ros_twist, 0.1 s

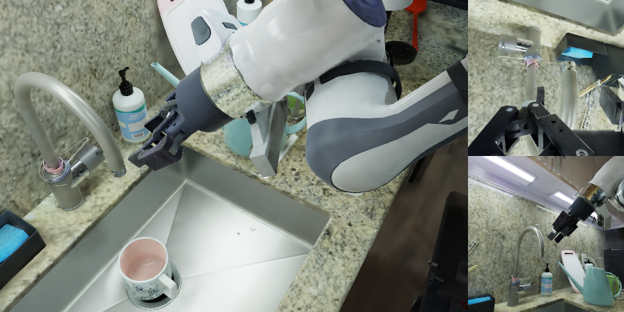R 655 91 440, 68 20 -71, -27 96 1, 61. Camera 359 401 871, 30 -59 -74, -89 -45 0

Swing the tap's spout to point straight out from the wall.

twist: {linear: {x: 0.007, y: -0.001, z: 0.005}, angular: {x: 0.00, y: 0.00, z: 0.00}}
gripper: {position: 0.060}
